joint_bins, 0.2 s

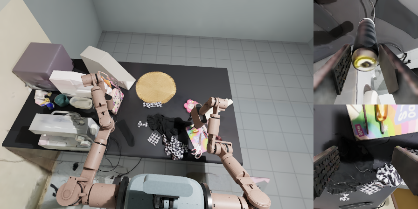R joints -41 100 99 -68 -3 120 76, 521 -195 118, -6 20 -98, -97 -25 1, 69. L joints -4 99 6 36 97 -107 -125, 527 444 209, -23 7 -97, -44 -90 4, 35. Camera 6 37 1299, 49 3 -87, 8 -100 1

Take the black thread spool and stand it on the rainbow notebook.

128 128 128 128 128 128 128 217 135 131 149 135 103 128 149 74
